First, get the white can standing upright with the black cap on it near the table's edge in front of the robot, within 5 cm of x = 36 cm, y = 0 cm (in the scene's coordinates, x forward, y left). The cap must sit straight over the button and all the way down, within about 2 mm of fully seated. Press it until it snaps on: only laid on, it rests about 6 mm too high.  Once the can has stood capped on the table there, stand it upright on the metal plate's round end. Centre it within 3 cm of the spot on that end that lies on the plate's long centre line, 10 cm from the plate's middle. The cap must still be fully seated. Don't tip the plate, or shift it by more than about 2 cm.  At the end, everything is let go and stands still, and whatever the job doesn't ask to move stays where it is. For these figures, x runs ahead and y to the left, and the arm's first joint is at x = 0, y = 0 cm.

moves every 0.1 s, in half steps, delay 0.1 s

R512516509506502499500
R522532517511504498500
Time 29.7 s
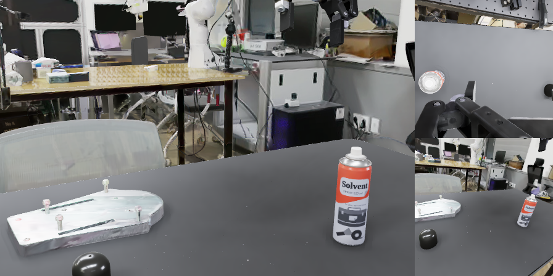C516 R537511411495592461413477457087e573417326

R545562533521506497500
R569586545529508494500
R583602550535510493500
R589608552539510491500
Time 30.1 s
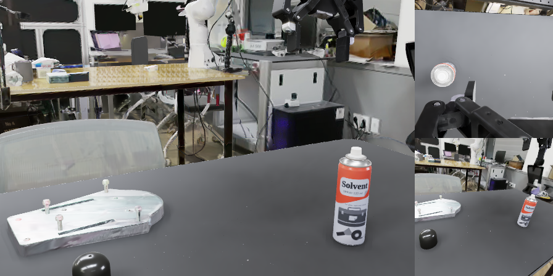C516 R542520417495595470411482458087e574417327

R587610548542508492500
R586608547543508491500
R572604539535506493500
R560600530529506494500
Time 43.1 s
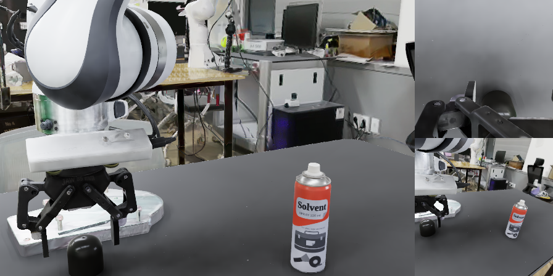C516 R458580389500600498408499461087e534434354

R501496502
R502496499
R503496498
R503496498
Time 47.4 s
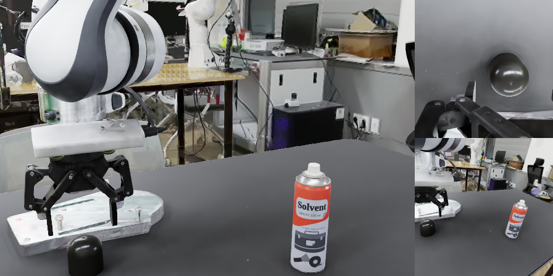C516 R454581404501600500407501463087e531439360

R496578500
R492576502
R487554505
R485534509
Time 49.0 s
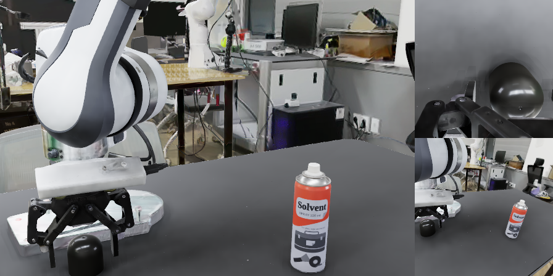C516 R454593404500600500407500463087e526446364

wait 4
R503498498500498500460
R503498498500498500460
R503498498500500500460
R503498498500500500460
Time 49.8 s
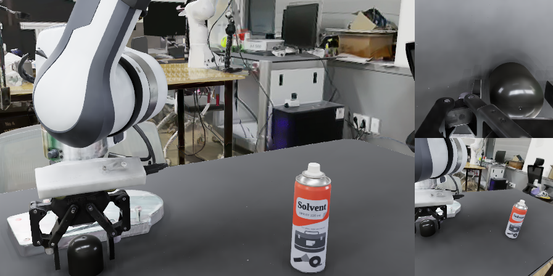C516 R454593404500600500407500462075e526446364

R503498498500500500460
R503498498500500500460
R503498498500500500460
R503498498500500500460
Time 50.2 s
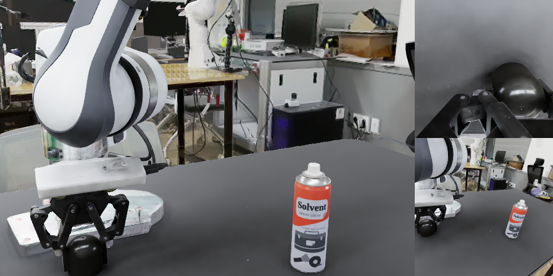C516 R454593404500600500407500462052e526446364

R503498498500500500460
hold
hold
hold
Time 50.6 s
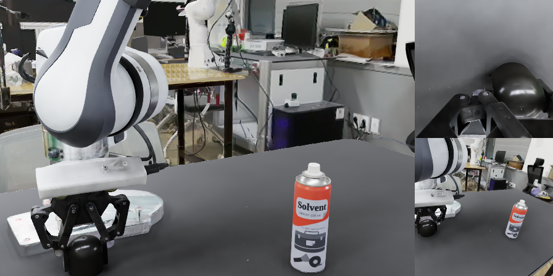C516 R454593404500600500407500462052e526446364

hold
R501476502
R501454502
R529420502
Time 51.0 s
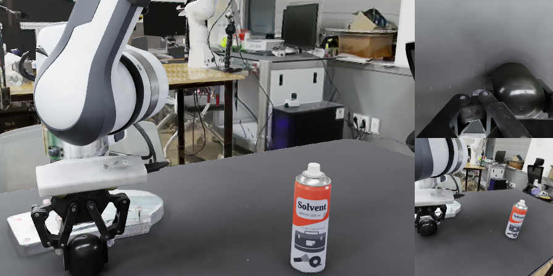C516 R454592404500600501407500462052e527444363

R557394499
R600390496
R630394492495498499490
R649404488495496499490
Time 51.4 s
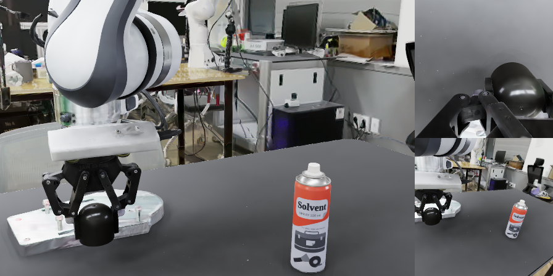C516 R458581406499600503407500463052e533438359

R656410484495496499490
R655412483495496499490
R649412481495496499490
R646410483496496500490
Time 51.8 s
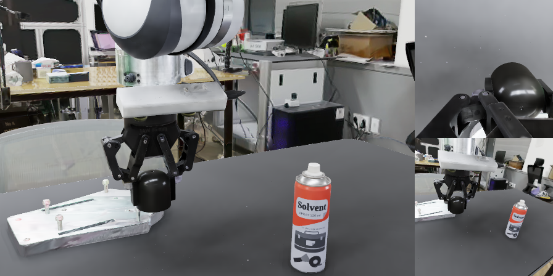C516 R483567408500600502407501464052e549425348

R644410484496496500490
R643410487
R643410490497496502490
R641424491498496504490
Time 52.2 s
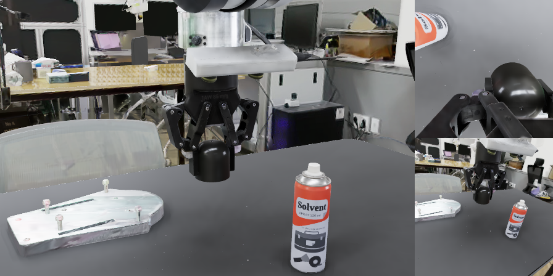C516 R505555407502600501407502464052e562419333

R639438492498494504490
R634466490498494504490
R628488492498494504490
R603500493498494504490
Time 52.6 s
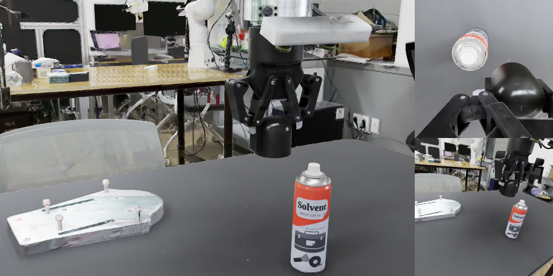C516 R526548407501600501407501464052e572417319

R582506498498494501490
R546502503
R523498507500494500490
R507494512503494501490
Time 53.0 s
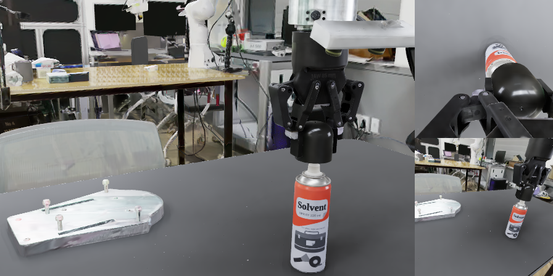C516 R539549405500600499406500465052e575418314

R504492514503494501490
R502492515503494501490
R502492515503494501490
R501492513
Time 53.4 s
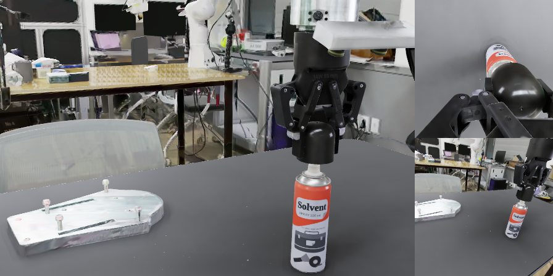C516 R539549405500600499407500464052e576418314

R502494511
R501496509
R499496505
R498498504
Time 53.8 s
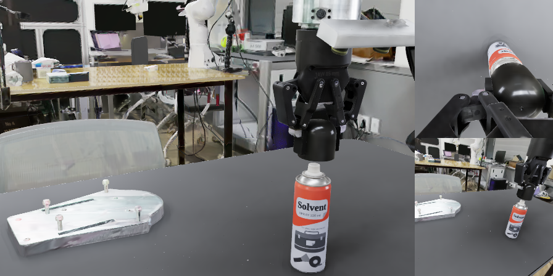C516 R539549406500600500407500462052e576418314

hold
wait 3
R499512498
R500524496
R500532496
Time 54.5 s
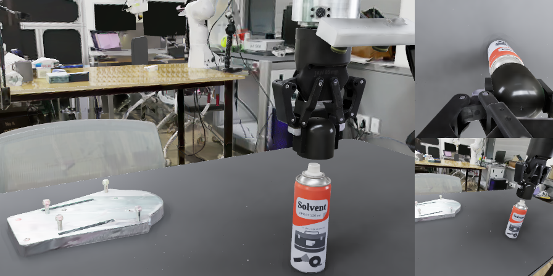C516 R539548407500600501407500462052e575418314

R501538497
R501538497
R501536497
R501530497
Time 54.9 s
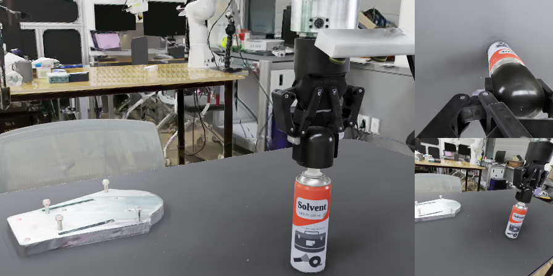C516 R539551407500600500407500462052e574417317

R500524496
R500520496
R500518496
R501518495
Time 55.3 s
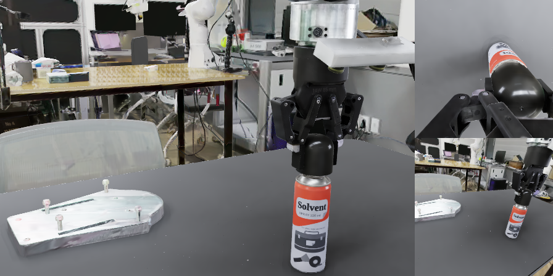C516 R539554407500600500407500462052e573417320

R501518495
R501518495
R501518495
R501518495
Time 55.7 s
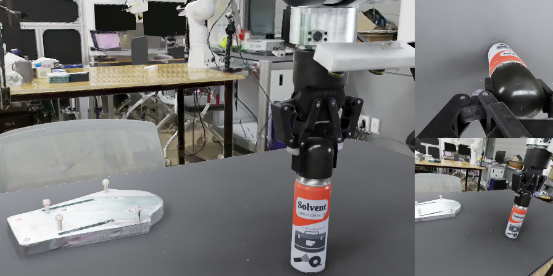C516 R539556407500600500407500462052e573417321

R501520495
R501522495
R502522492
R502522492
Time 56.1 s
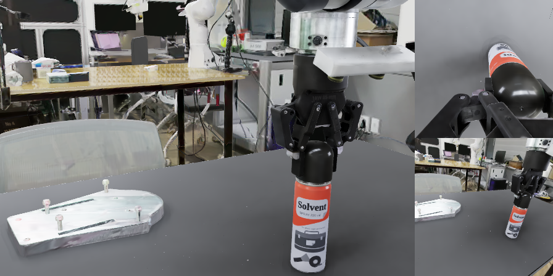C516 R539557407500600500407500462052e572417322

R503524489
R503524489
R505524488
R505522488
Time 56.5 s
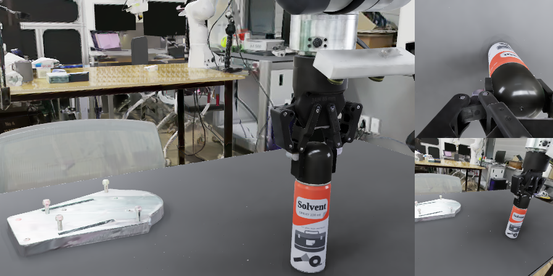C516 R539557407500600501408500462052e572417322

R505522488
R505522488
R505522488
R505522488
R505522488
R505522488
R505522488
R505522488
R505522488
R505522488
R505524488
R505528485
R505528485
R505528485
R505528485
R505528485
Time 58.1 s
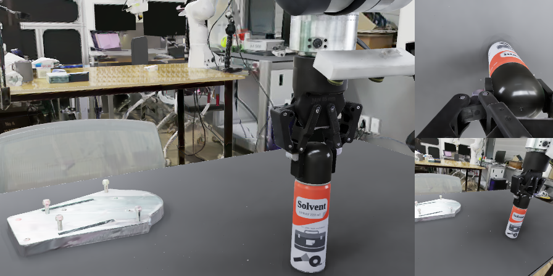C516 R539557407500600501408500462052e572417322

R505528485
R505528485
R505528485
R505528485
R505528485
R505528485
R505528485
R505528485
R505528485
R505520485
R505514485
R505506488
R505498488
R503490489
R504484491
R504484491
R502484492
R502484492
R502486492
R502488492
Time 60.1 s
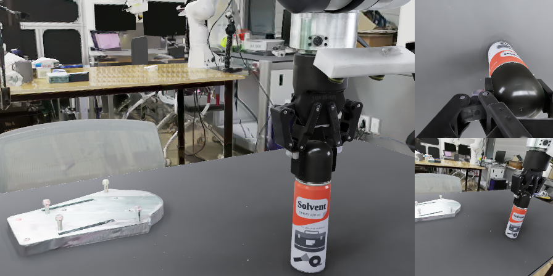C516 R539557407500600501408500462052e572417321

R502488492
R501488495
R501490497
R499494498
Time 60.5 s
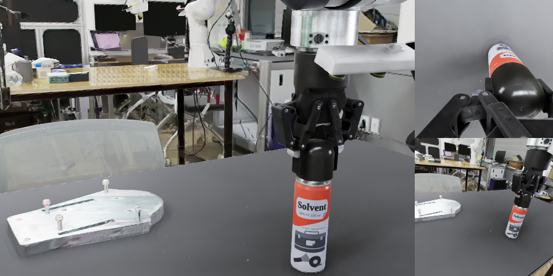C516 R539556406500600500408500462052e573417320

hold
hold
hold
hold
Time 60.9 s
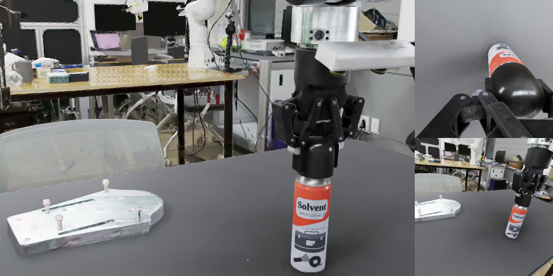C516 R539555406500600500408500462052e573417319

R500506500
R500508500
R500510500
R500514500
R500516500
R500518500
R499520503
R499522503
R499524503
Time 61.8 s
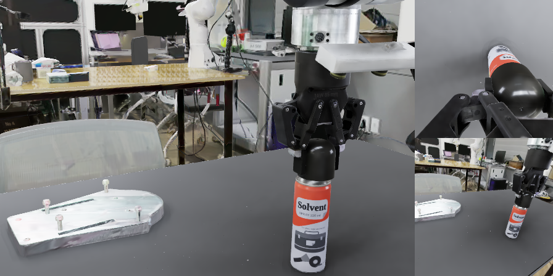C516 R540556406501600499408500462052e573417320

R499526503
R499526503
R499528503
R500526500
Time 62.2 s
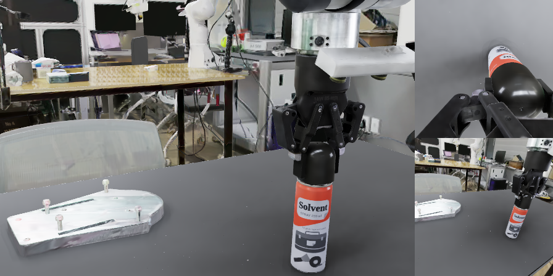C516 R540557406500600500408500462052e573417321

R500526500
R501524497
R501524497
R501524497
R501524497
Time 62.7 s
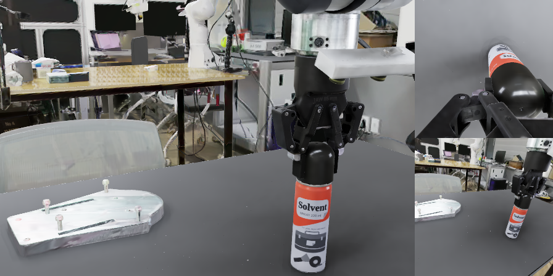C516 R539557406500600500408500462052e572417321

R502522496
R503518493
R500500500
hold
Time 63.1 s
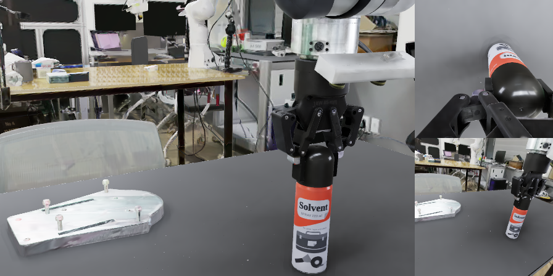C516 R539558406500600501408500462052e572417322

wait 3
R500502500
R500502500500500500536
R500502500500500500536
R500502500500500500536
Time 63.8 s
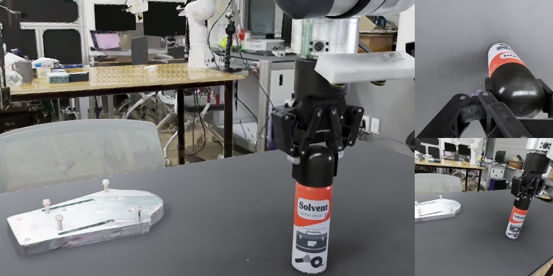C516 R540559406500600501408500462055e572417322

R498498504500500500528
R496492509503500501520
R496488509503500501511
R496488509
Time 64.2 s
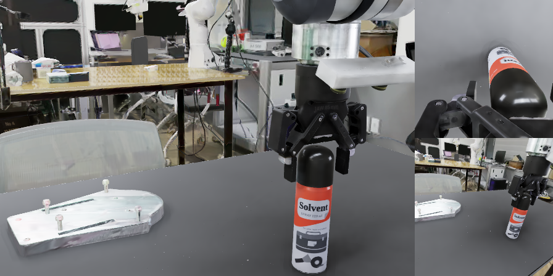C516 R540560405500600500408500462086e572417323

R497490507
R499492505
R498494501
R500496500
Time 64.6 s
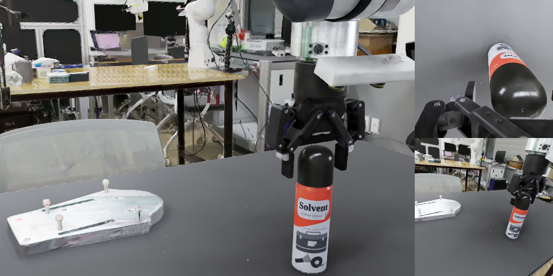C516 R539559406500600501408500462087e572417323

R501496497
R502498496
R502498496
R502510496
R502520496
R502528496
R502536496
R502532499
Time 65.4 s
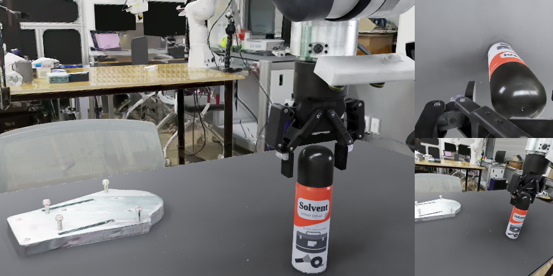C516 R539559407500600501408500462087e572417324

R500526500
R501520502
R499516503
R499514503
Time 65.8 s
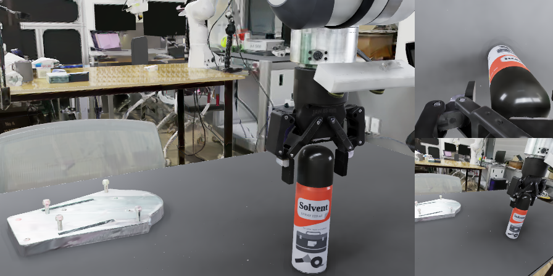C516 R540561406500600500408500462087e571417325

R499514503
R500514500
R502510499
R502506499
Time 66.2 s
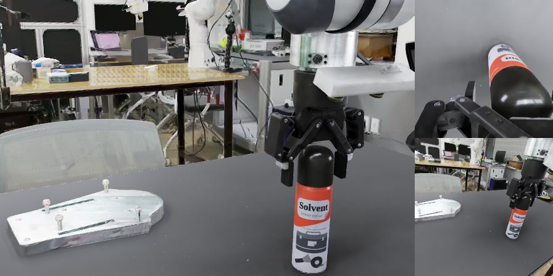C516 R539562406500600501408500462087e570417327

hold
hold
hold
hold
R500498500500500500460
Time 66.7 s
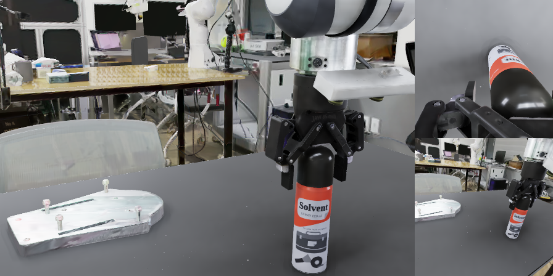C516 R539564406500600500408500462087e570417328

R500498500500500500460
R500498500500500500460
R500498500500500500460
R500498500500500500460
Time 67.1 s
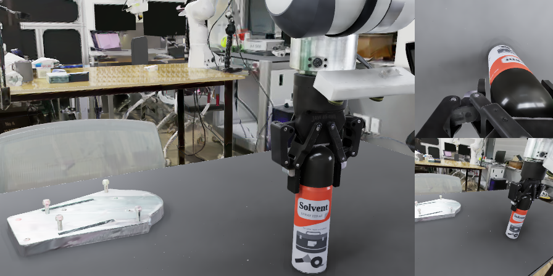C516 R539564406500600500408500462061e570417327

R500498500500500500460
R501504495500500500460
R503506493497500499460
R503506493497500499460
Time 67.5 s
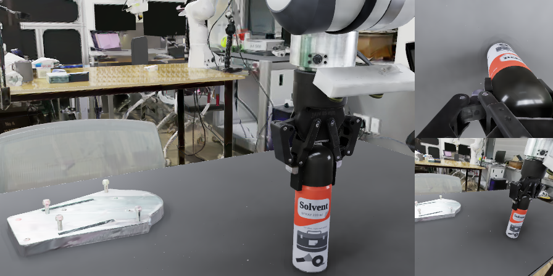C516 R539562407500600502408500462052e570417327

R503506493497500499460
R503506493
R503506493
R503506493
R501506495
R501484495
R503462493
R489424502
R474386515
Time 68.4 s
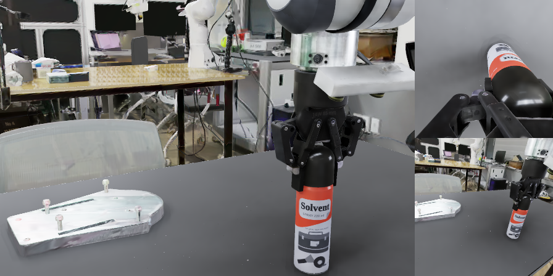C516 R540562406500600501408500462052e570417326

R434380549
R398390572507500503490
R371422584507500503490
R358452589
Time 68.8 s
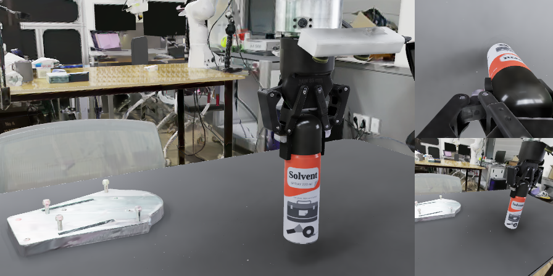C516 R533550410501600501408501462052e571417322

R352474595
R350486600
R351490605
R350488608
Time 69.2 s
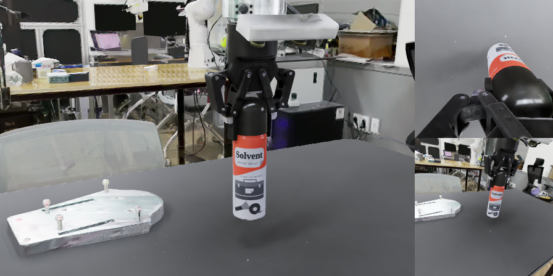C516 R514547421500600502408501461052e565418332

R350486608
R350484608
R350482608
R350480608
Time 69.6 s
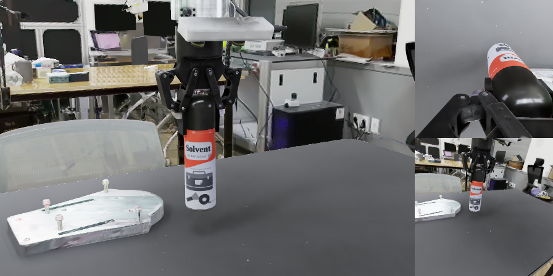C516 R497548431500600501408500462052e557422346

R351480609
R351480609
R353480606
R359482603
